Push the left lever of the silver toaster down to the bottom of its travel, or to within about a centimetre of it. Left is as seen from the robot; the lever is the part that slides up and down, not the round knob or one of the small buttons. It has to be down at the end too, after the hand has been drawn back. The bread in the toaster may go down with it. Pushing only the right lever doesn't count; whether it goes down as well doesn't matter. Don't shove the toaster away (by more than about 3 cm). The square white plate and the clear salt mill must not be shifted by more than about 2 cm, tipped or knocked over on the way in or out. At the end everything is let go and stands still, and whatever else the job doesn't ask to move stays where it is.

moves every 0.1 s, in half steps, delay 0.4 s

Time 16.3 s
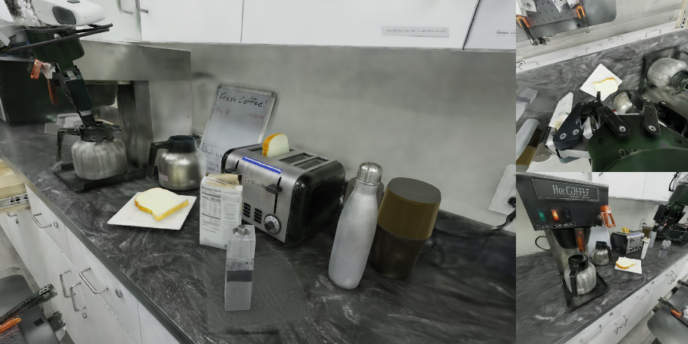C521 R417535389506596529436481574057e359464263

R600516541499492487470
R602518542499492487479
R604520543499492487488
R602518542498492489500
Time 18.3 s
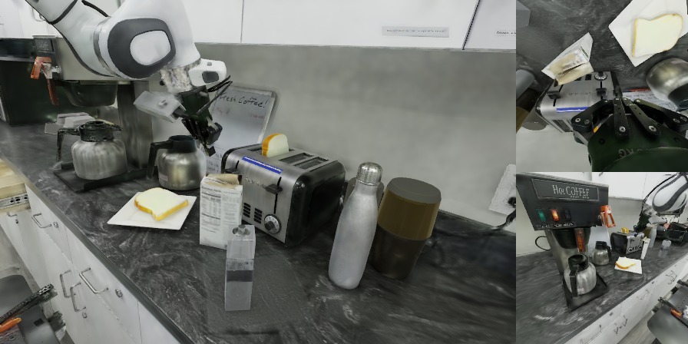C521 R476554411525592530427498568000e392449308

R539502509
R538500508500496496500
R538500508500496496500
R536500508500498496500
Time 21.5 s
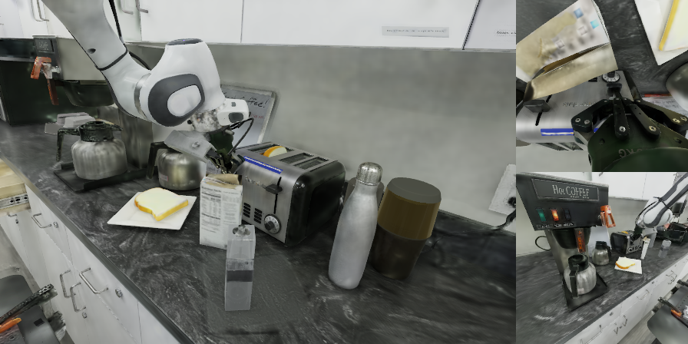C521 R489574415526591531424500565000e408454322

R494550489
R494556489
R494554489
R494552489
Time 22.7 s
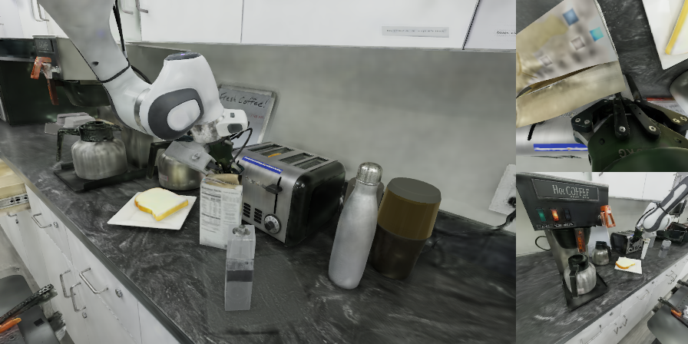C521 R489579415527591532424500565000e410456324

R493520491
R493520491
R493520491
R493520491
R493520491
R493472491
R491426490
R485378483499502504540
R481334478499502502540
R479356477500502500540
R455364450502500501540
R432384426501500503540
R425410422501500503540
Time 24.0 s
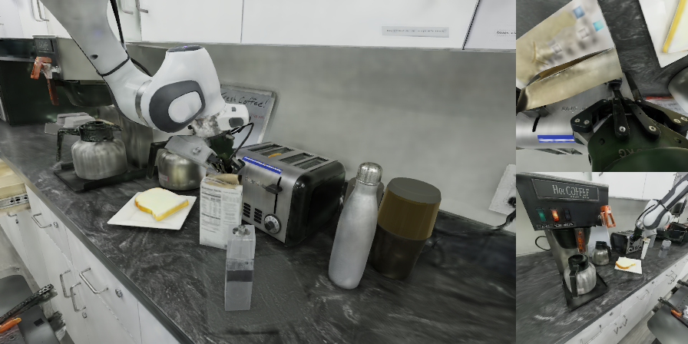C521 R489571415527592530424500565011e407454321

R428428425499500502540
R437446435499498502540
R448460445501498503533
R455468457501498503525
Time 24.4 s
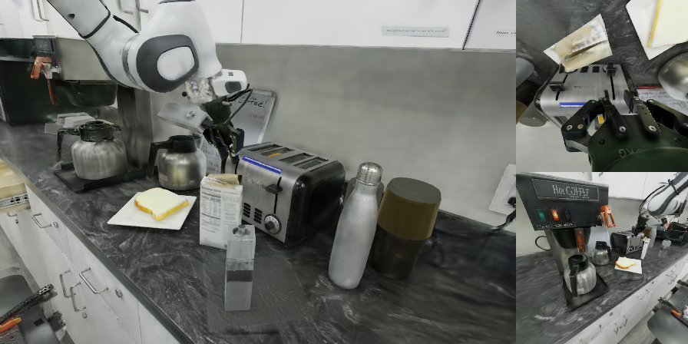C521 R485555410527591531425500566046e397450311

R461472463501498503516
R465472469501498503508
R467472470
R468470472
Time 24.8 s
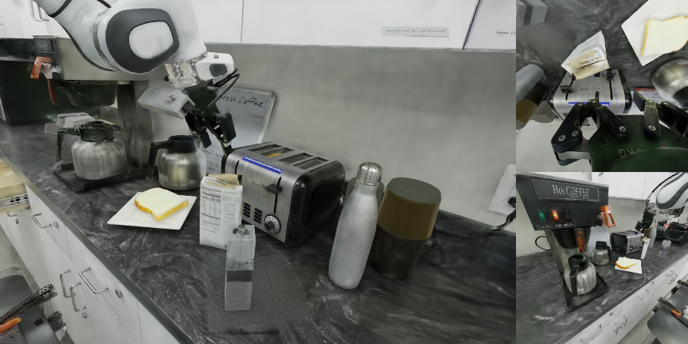C521 R480550403527591530425501566080e389449304

R468472472
R470474478
R473476481
R476480484
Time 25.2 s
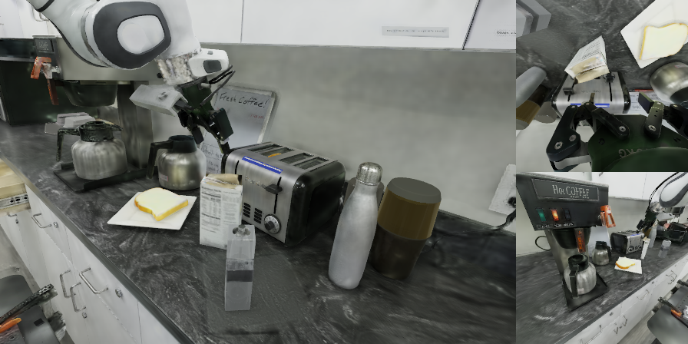C521 R478549401527591530425501566088e386449301

R477482487
R479482488
R479482488
R481482488
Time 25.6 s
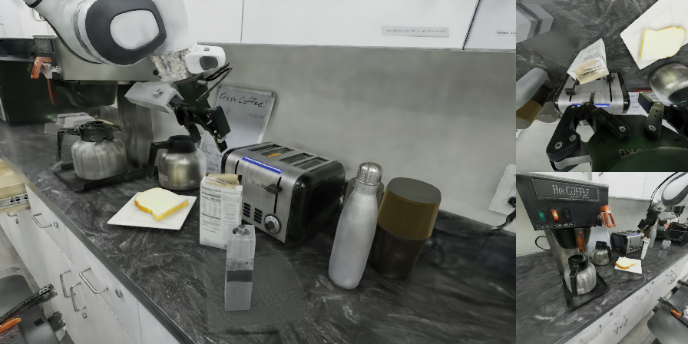C521 R477547400527591530425501566088e384449299

R487486490
R491492495
hold
R502504501
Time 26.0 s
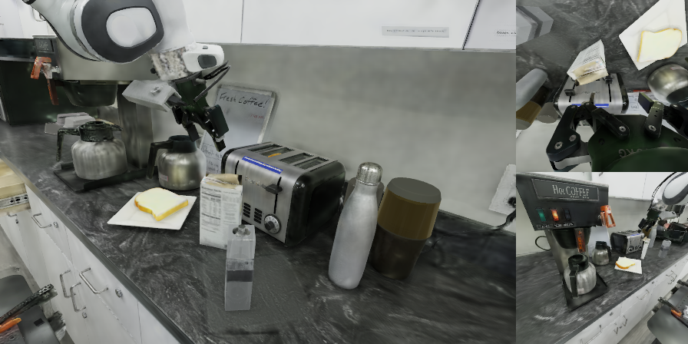C521 R475546399526592530424500565088e383449298

R504506501
R505504504
R505504504
R504502506
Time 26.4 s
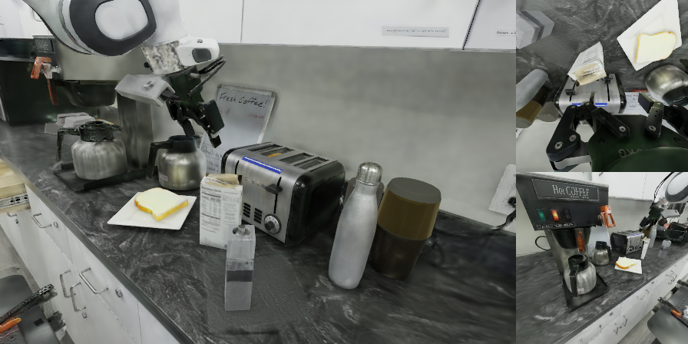C521 R473545397526591531424500565088e380449296

R504502506
R504502506
R504502506
R504502506
R504500506
R504498506
R504496506
R503498503
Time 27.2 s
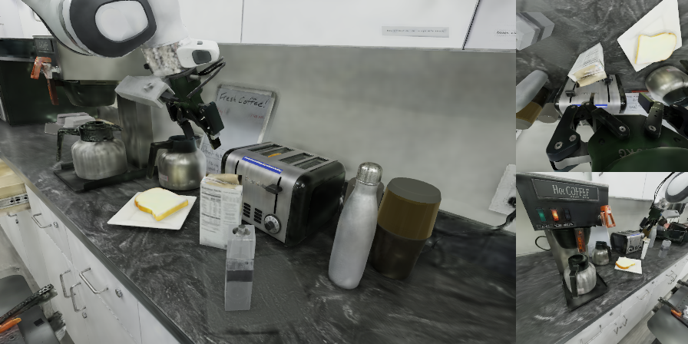C521 R473546397526592531424500565088e381449296

hold
hold
hold
hold
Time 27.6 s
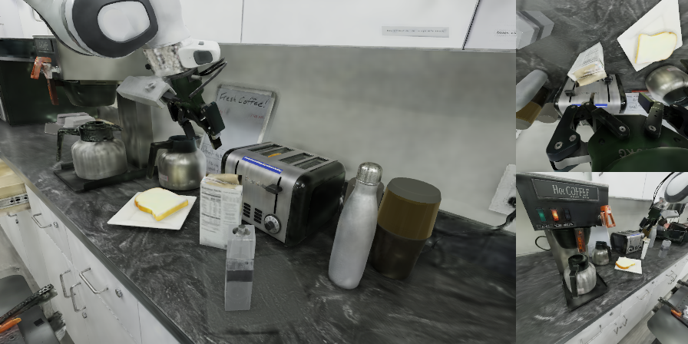C521 R474545398526592531424500565088e381449296

hold
hold
hold
hold
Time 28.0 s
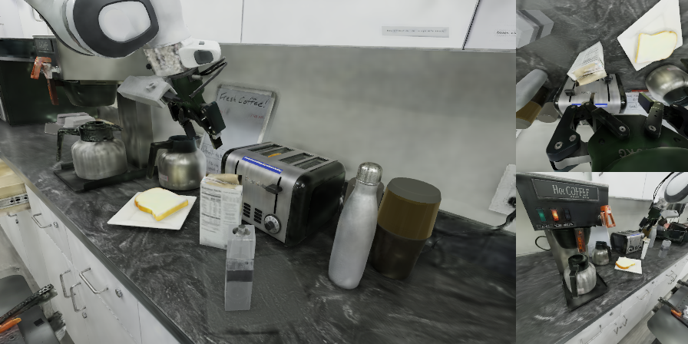C521 R474545398526592531424500565088e381449296

hold
hold
hold
hold
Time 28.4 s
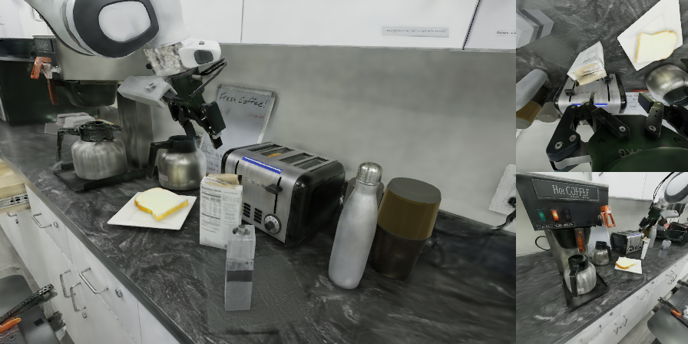C521 R474545398526591531424500565088e381449296

hold
hold
hold
hold
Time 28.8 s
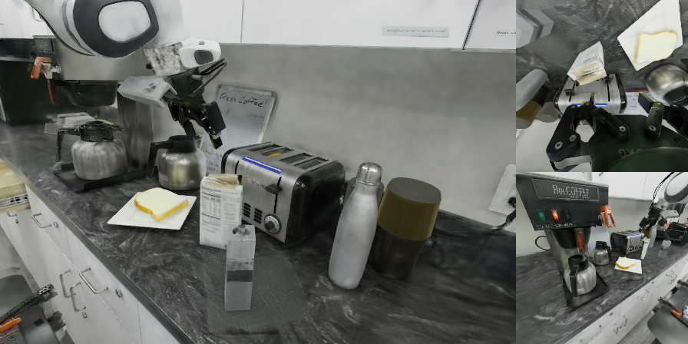C521 R474545398526591531424500565088e381449296

done
